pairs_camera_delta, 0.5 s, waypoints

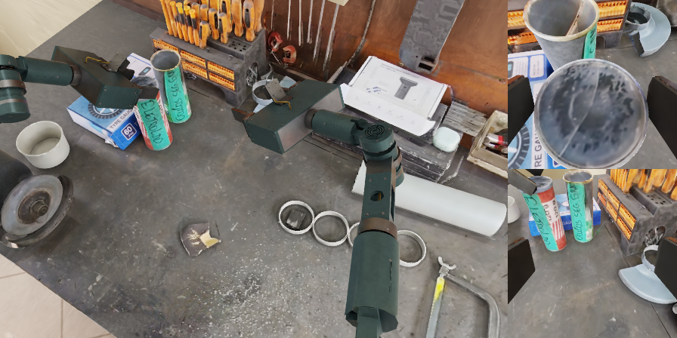R 3 -125 789, -59 -29 76, 74 -56 37, 80. L -239 -178 868, 50 -8 86, 74 56 -38, 71. Camera 813, 0 -56 -83

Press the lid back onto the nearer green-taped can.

R: position x=+0 y=+0 z=+0 rotation rx=-0.1 ry=+0.0 rz=+0.0 grip=+1 | L: position x=-3 y=-3 z=-5 rotation rx=-0.2 ry=-0.1 rz=+0.0 grip=+9
